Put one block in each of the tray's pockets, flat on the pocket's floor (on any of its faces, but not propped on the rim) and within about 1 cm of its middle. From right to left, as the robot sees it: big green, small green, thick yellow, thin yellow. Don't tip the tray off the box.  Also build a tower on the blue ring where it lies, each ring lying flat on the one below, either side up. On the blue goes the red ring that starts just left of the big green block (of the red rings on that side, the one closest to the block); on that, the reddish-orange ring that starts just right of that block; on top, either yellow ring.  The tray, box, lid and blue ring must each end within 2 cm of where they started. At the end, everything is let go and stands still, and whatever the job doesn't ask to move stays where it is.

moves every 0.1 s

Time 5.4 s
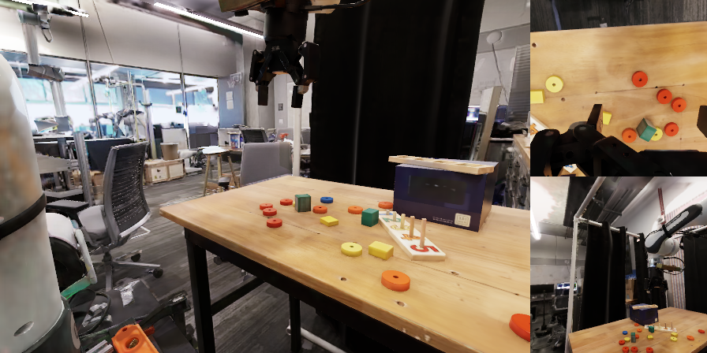C512 R506497375489599505433489574083e430415287

R504509508500494499469
R507518517500487498469
R512528526500481497472
R516535531500477497481
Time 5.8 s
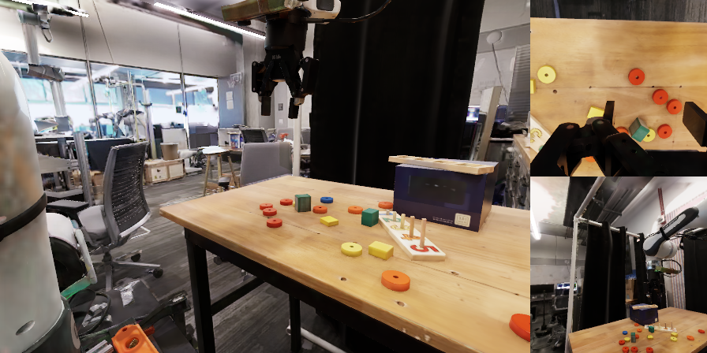C512 R507501379489599505426489566058e432414290

R515530525499481497490
R517530526499480497500
R518529528500478496500
R516522524500481496500
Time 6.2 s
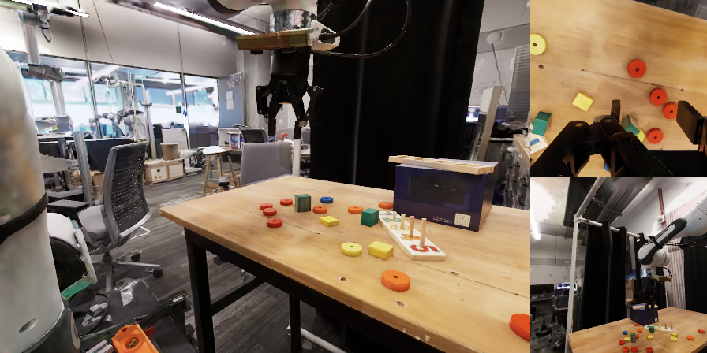C512 R510511387490599502414490550052e440414297

R516525526500480496500
R517528529500478496500
R516523525500481496500
R517526527500480496500
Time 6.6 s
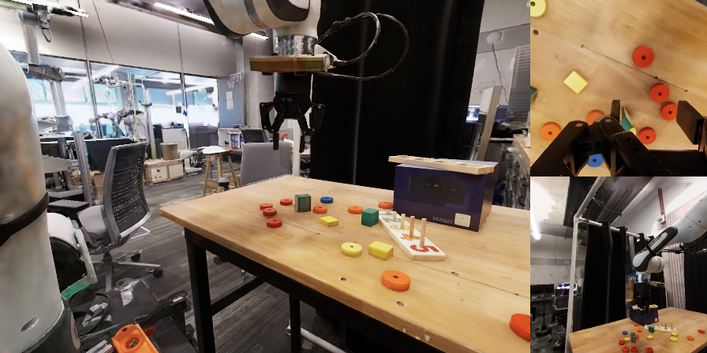C512 R513518394492600501406492533052e446414305

R518529529500478496500
R516523524500481496500
R516526527500480496500
R517529529500478496500
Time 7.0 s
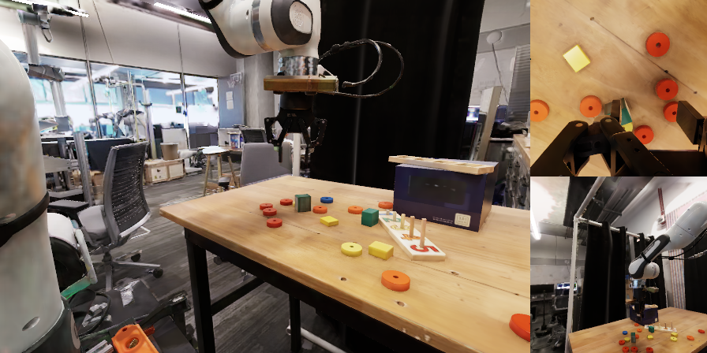C512 R517526400494600500401494515052e451416312

R515524525500481496500
R516526526500481496500
R516525525501481496500
R515523524501482496500
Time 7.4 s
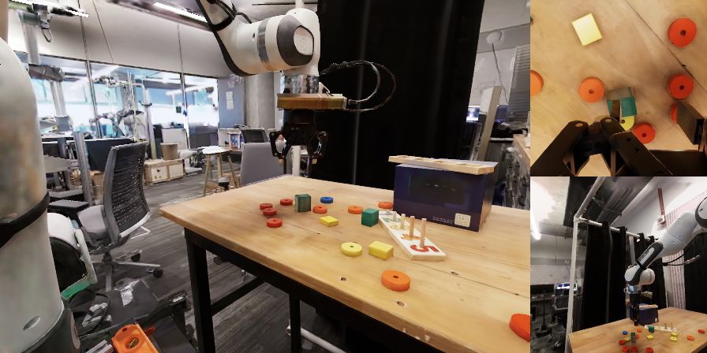C512 R520534407497600500400497497052e456419319

R512517518500486497500
R510515516500489498500
R510513514500492498500
R509512512501493498500
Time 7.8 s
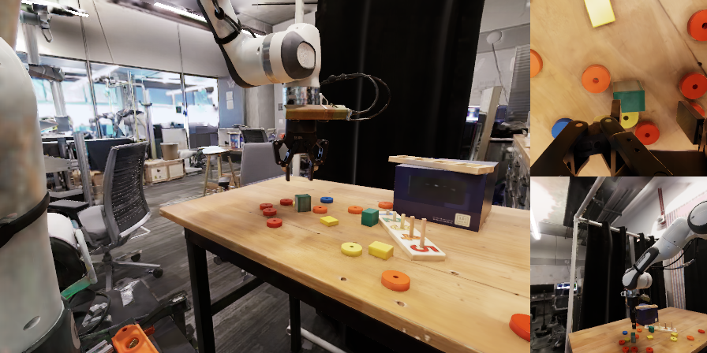C512 R521539411497600499401497487052e460421323

R509511511501494497500
R508510509501494497500
R507509509500495498500
R506508508500495498500
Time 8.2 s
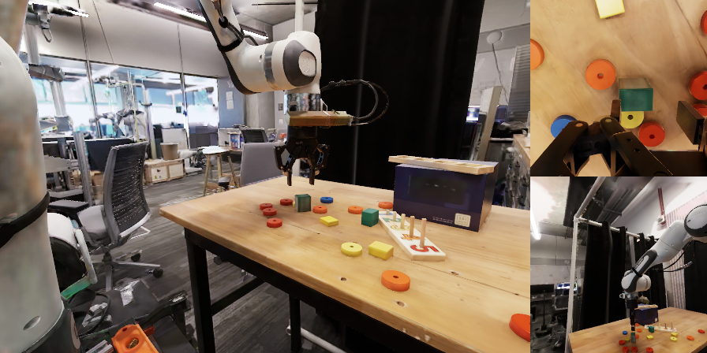C512 R523542413498600499401498484052e462423326

R506508509500495498500
R506507508501495498500
R506505506501496498500
R505502504501497498500
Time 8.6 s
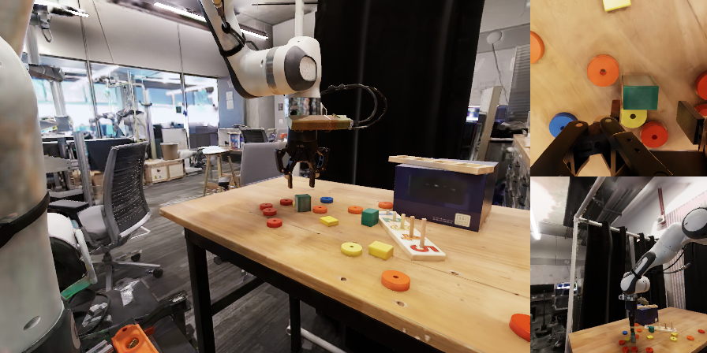C512 R523544414498600499402498481052e463424327

R505500503
R504499502
R504499502
R503500501
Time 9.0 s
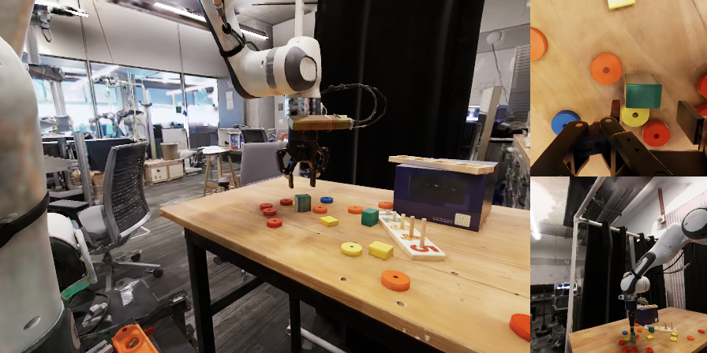C512 R524544415500600500402499480052e463424328

R502500501
hold
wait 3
R500508499
R500514499
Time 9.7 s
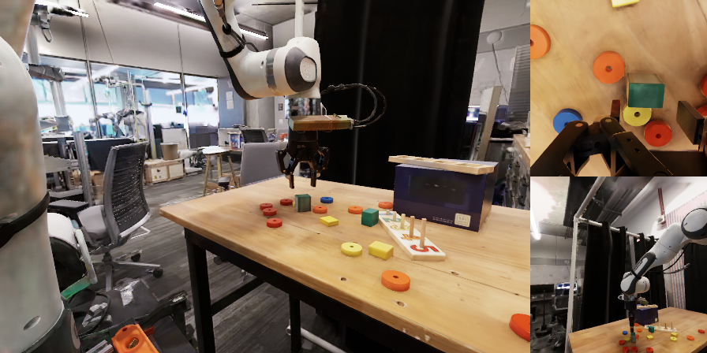C512 R524544415500600500402500479052e463424328

R500516498500501500500
R500517497
R499515496
R499513496499502500500
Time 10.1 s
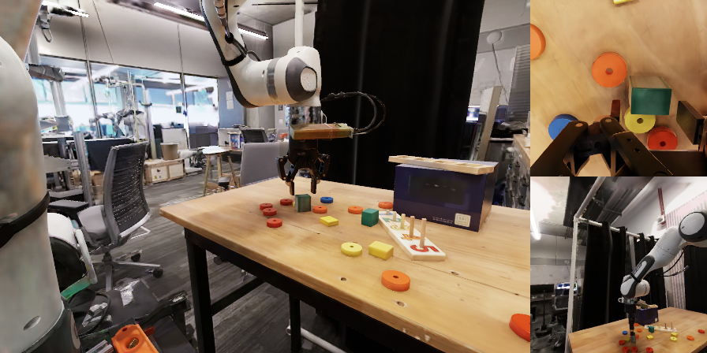C512 R524549416500600500402500479052e465425330

R499511495
R499510495
R499510496
R499509496
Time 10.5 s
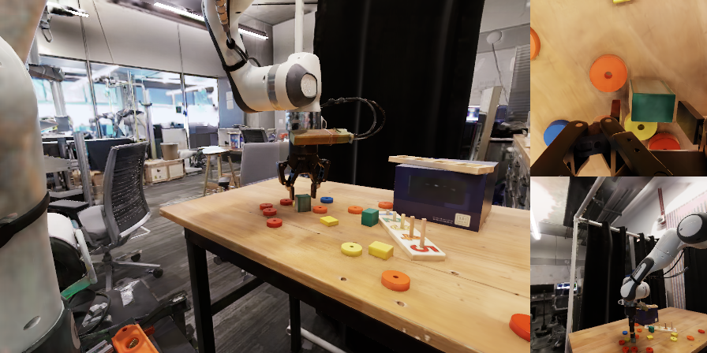C512 R524552416500600499402500479052e466426331

R499506495
R499503495
R499501495
R499500495
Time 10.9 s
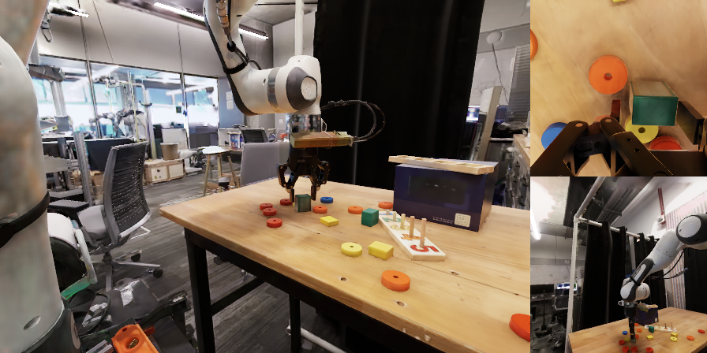C512 R524553416500600499402500479052e466427332

R499500495
R499500495
R499499496
R500498496
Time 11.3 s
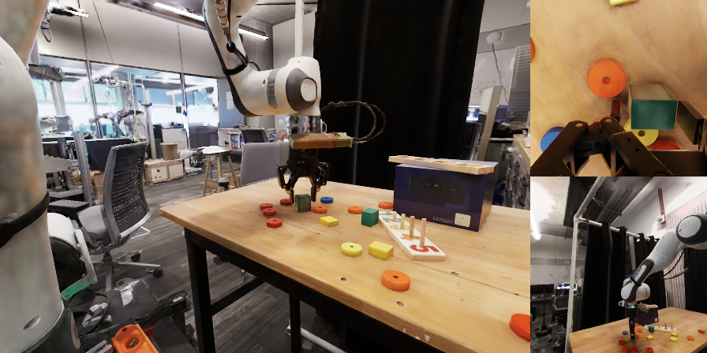C512 R524554415500600499402500481052e466427332

R500497497
R500497498
R499497499
R499498499
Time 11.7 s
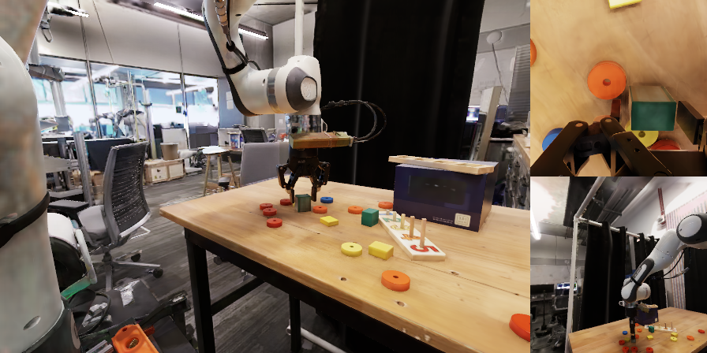C512 R524553414500600499402500481052e466426331

hold
hold
hold
hold
hold
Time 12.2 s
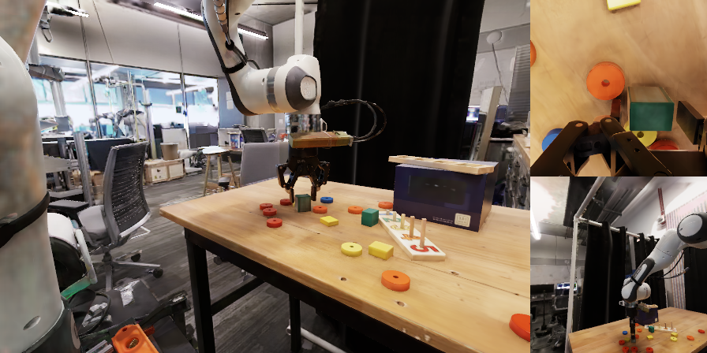C512 R524553414500600499402500481052e466426331

R500500501500500501460
R500500501500500501460
R500500501500500501460
R500500501500500501460
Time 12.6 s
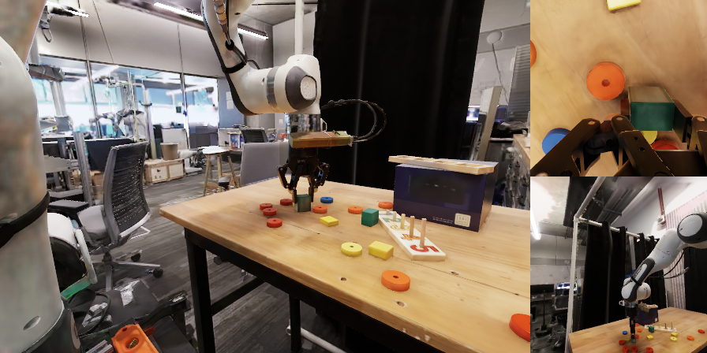C512 R524553414500600499402500481037e466426331

R500501501500500501463
R500501501500500501463
R500501501500500501463
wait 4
R500488501
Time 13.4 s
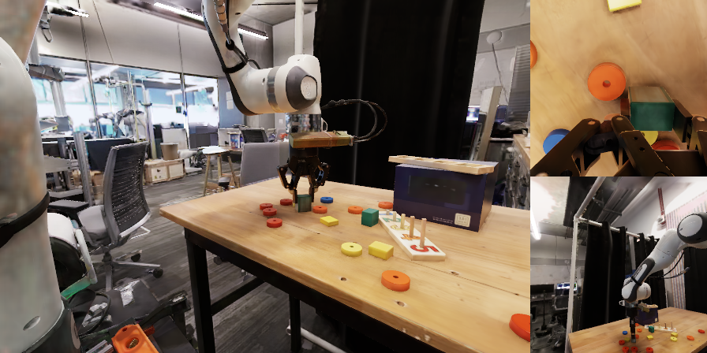C512 R524553414500600499402500481037e466426330

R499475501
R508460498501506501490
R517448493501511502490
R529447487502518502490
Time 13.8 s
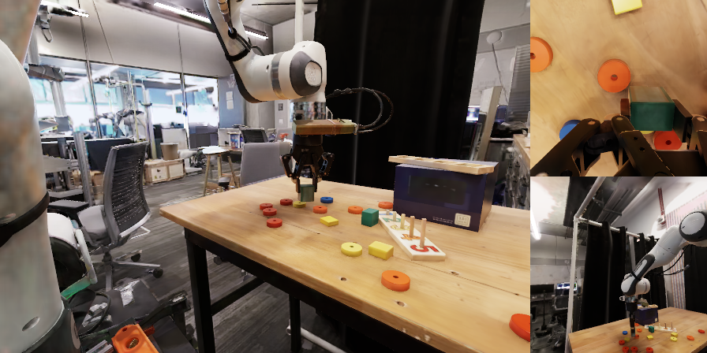C512 R528544414498600500401498487037e465425328

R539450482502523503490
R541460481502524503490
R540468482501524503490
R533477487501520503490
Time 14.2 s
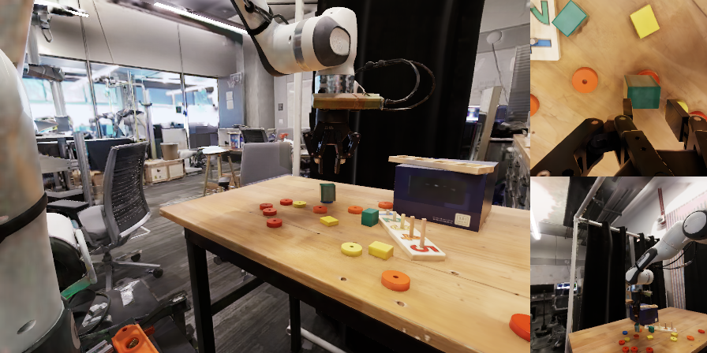C512 R541532408496600503401496509029e466423324

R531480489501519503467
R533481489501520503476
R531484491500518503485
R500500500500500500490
